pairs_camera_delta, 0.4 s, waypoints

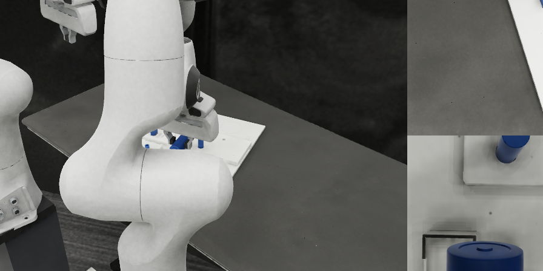R -60 17 1305, 1 82 58, 91 23 -34, 32. L -355 -260 1353, -4 84 54, 73 39 -55, 0. Camera 840, 0 -82 -57

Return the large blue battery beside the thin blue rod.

R: position x=+53 y=+30 z=-23 rotation rx=-0.6 ry=+0.4 rz=+0.7 grip=-32 | L: position x=+0 y=+0 z=+0 rotation rx=+0.0 ry=+0.0 rz=-0.1
